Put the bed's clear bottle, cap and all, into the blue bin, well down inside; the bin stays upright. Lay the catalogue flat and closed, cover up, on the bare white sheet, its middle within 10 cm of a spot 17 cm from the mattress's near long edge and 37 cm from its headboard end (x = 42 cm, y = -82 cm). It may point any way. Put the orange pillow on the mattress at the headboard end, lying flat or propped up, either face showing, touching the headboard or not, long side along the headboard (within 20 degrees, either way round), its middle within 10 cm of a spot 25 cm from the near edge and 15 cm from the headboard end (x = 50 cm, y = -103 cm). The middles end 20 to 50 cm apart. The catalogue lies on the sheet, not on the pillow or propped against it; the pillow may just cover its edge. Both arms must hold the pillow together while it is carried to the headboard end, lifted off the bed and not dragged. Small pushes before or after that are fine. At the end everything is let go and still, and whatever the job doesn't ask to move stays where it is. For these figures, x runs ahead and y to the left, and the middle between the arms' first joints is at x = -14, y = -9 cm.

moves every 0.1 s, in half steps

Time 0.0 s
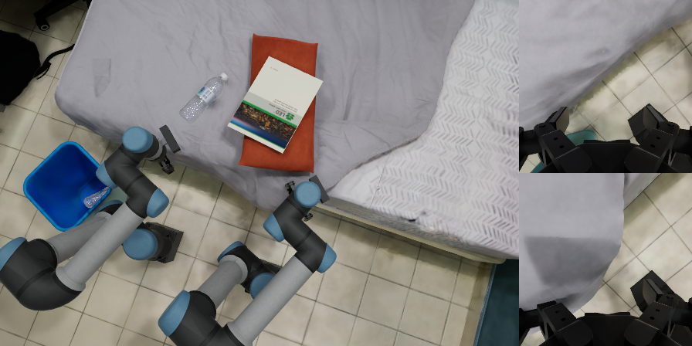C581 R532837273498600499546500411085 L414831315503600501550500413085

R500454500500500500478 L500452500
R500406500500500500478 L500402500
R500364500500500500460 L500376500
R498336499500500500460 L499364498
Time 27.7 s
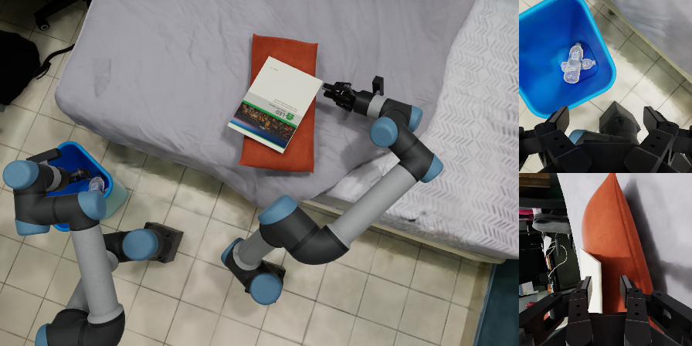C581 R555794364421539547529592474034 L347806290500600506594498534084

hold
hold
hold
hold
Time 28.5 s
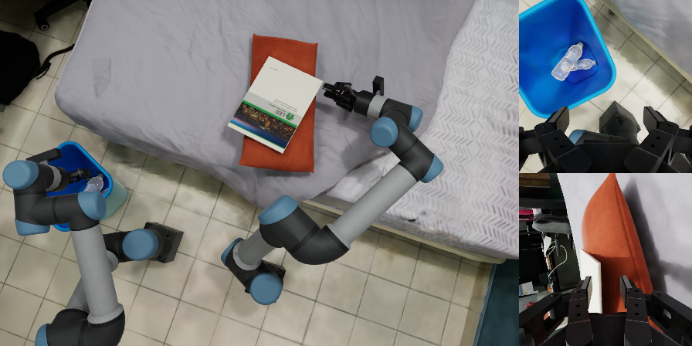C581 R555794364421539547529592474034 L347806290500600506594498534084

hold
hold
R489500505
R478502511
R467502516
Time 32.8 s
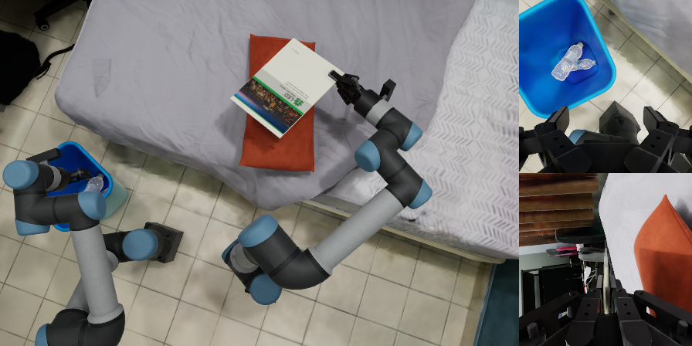C581 R554764364433520572508598480006 L347806290500600506594498534084

R495496497
hold
hold
hold
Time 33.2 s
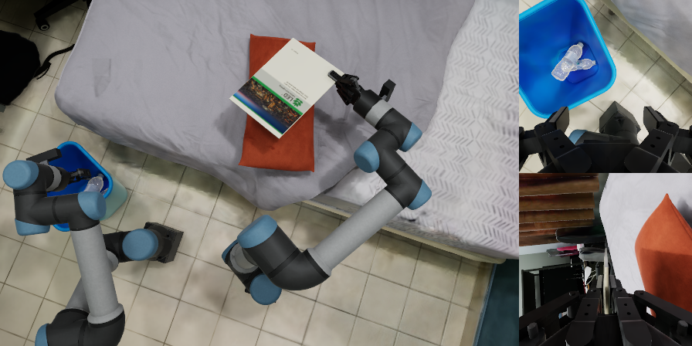C581 R554764364434520572508598480006 L347806290500600506594498534084

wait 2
R535508498499502498494
R625526486496512495494
R758552457495528489494
R744550459495526489494
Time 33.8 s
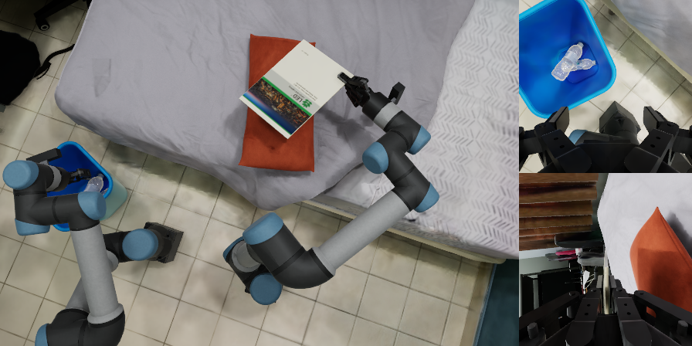C581 R566766362437522575509597479006 L347806290500600506594498534084

R697540462495522491494
R781562421493530490494
R724552432493524492494
R845584360488538489494
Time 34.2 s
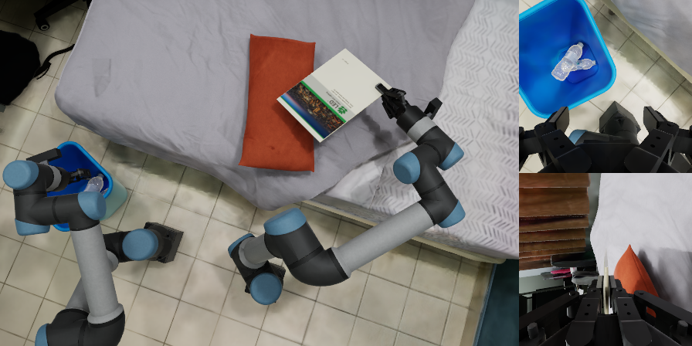C581 R595772355447526580511596476006 L347806290500600506594498534084

R781570379491530490494
R717556400491524492494
R785582330489532491494
R724566361491526492494
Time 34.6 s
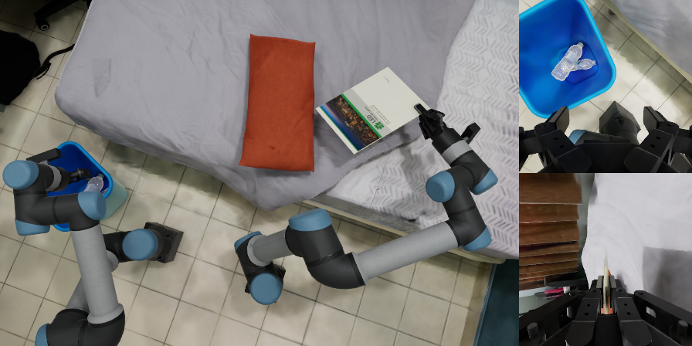C581 R627780340458531585511595470006 L347806290500600506594498534084

R679554385494520493494
R741580312489528493494
R688564346493522496494
R650554372493518496494
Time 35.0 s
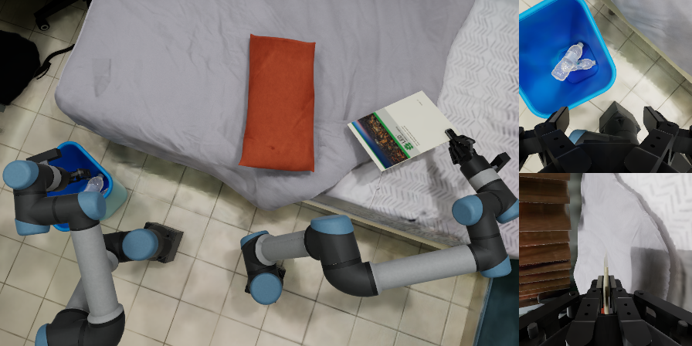C581 R652788322468535588511594466006 L347806290500600506594498534084

R689574313493524496494
R644560351493520496494
R671574303493524496494
R629558345493518498494
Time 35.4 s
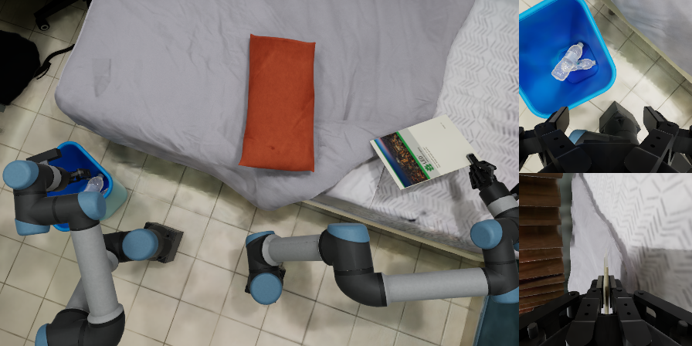C581 R671795303476538589509592463006 L347806290500600506594498534084

R612554356493516498494
R577538400496510499494
R550526435498506499494
R529518464
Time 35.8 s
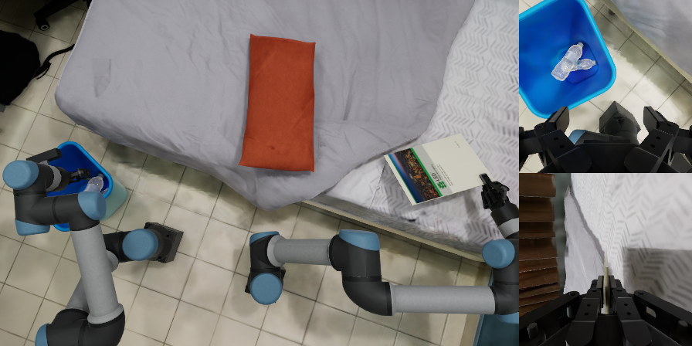C581 R681799290481540590508592461006 L347806290500600506594498534084

R517512480
R510508491
R507506494
R505506496
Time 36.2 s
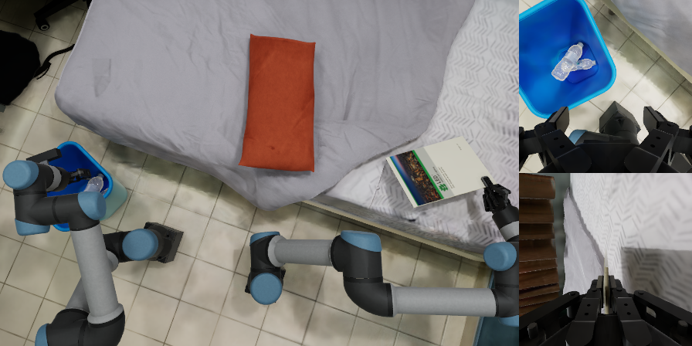C581 R683800288482540590508592461006 L347806290500600506594498534084

R504504499
hold
hold
hold
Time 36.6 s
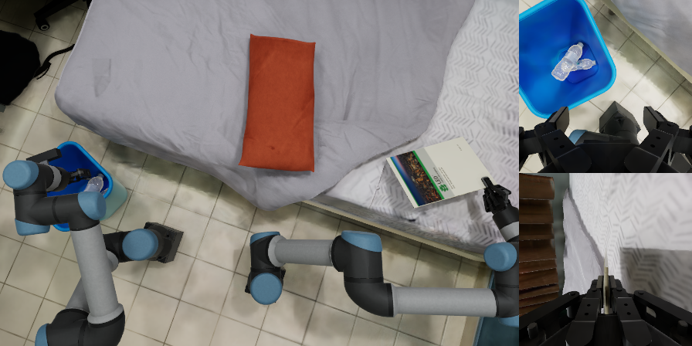C581 R683801288482540590508591460006 L347806290500600506594498534084

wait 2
R498510501
R498522501
R498534501
R498540501
R496542501
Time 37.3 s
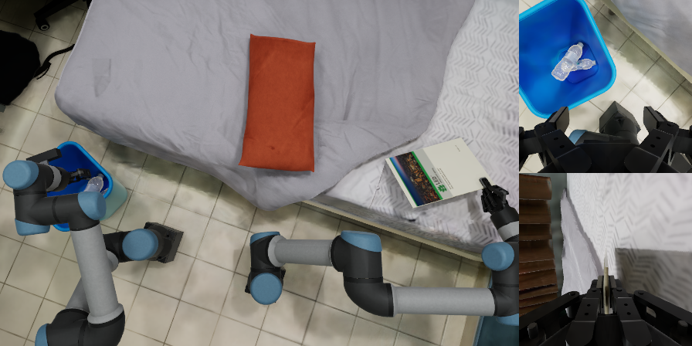C581 R683805288482540590508591460006 L347806290500600506594498534084

R496540501
R496538495500500500526
R497536488500500500526
R499536484500500500526
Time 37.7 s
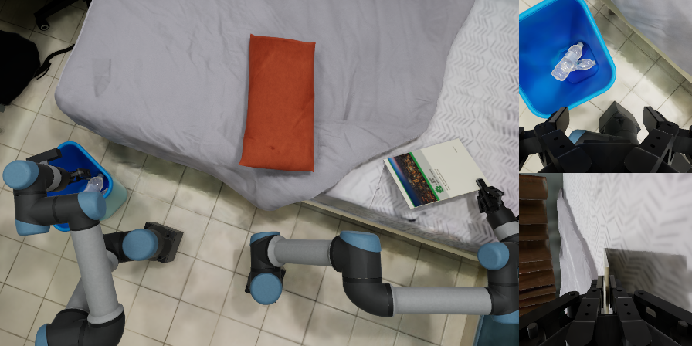C581 R684810287482540590508591460012 L347806290500600506594498534084

R500536479500500500526
R499524482504494484540
R497514484505486469540
R498504486509480453540
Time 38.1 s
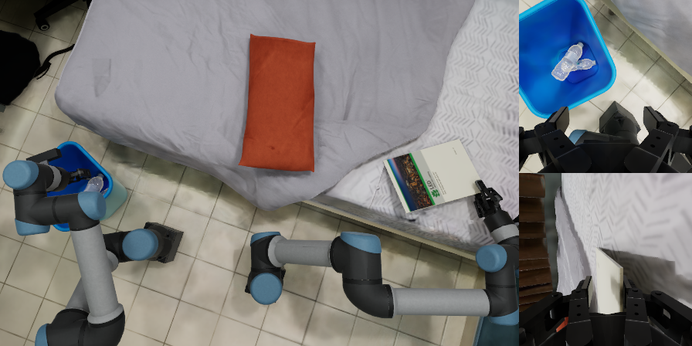C581 R684814285482540590513591462040 L347806290500600506594498534084

R499498488511476445540
R500498487512474440539
R502498485511472438525
R504500484513472438513
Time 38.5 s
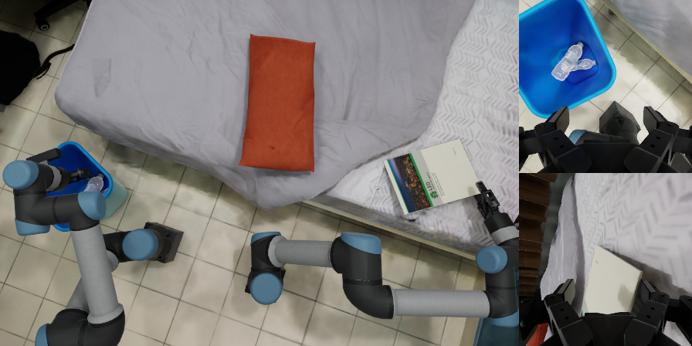C581 R684814284482541590538587468079 L347806290500600506594498534084

R506502484513472438512
R507502475509478452500
R509502466507486467500
R509502460503492482500
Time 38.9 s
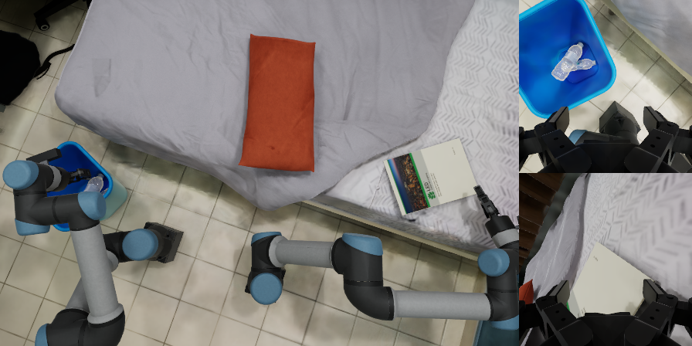C581 R685815281482541590558578476085 L347806290500600506594498534084

R509502453502496491500
R509502452
R511502451
R510502449
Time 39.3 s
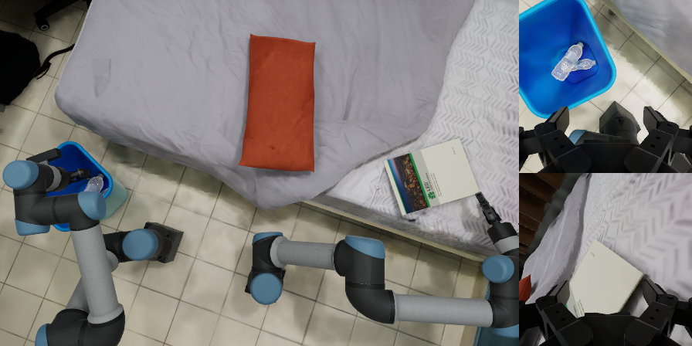C581 R686815276482541590561576477085 L347806290500600506594498534084

R509502453
R502470443
R495440433
R460412449
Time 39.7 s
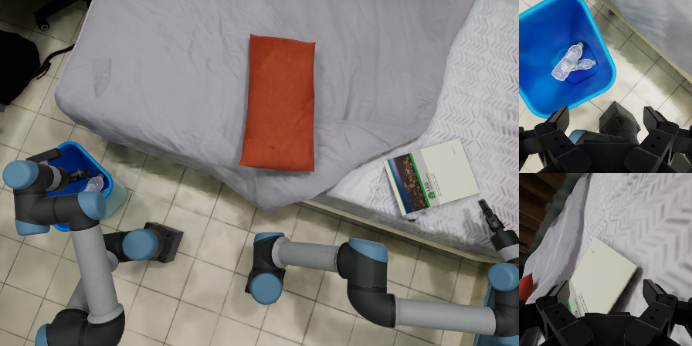C581 R687812269482541590561576478085 L347806290500600506594498534084

R426396470
R429416486
R443438496
R462462499
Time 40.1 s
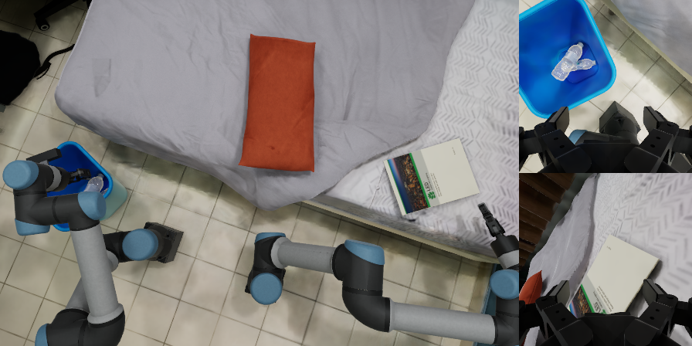C581 R680802267482541590561576478085 L347806290500600506594498534084

R479480498
R487488500
R491492498
R494494500
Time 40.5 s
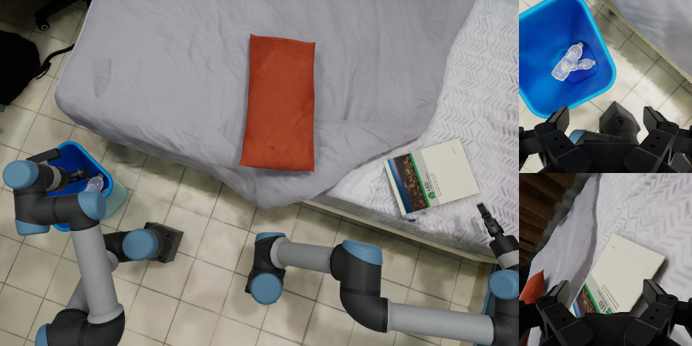C581 R678800267482541590561576478085 L347806290500600506594498534084

R498496499
hold
hold
hold
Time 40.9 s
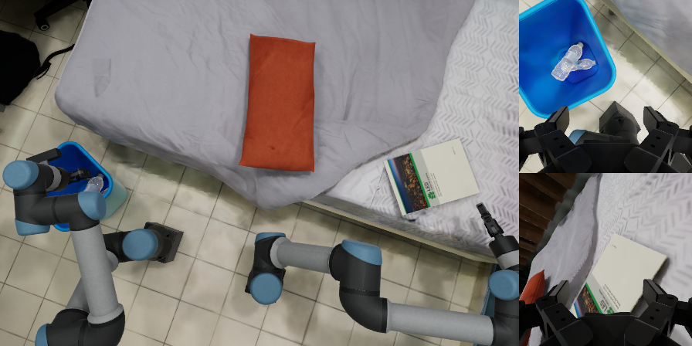C581 R677800267482541590561576478085 L347806290500600506594498534084

hold
R495498504
R472492517501498504500
R437482535500496508500
R392470557500494515500
R342458578500490521500
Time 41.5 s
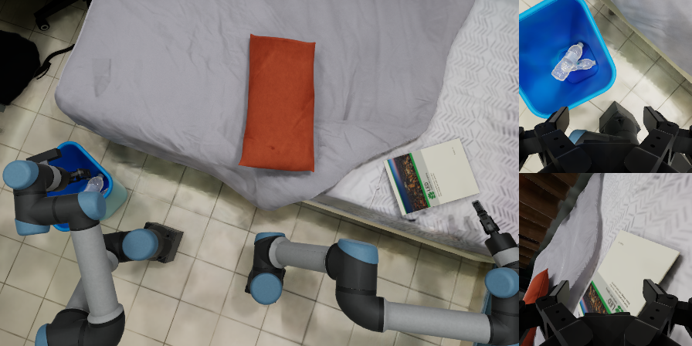C581 R671798270480540589559578478085 L347806290500600506594498534084

R292452593500488527500
R245452603499486532500
R288464581499488525500
R257472582498486528500
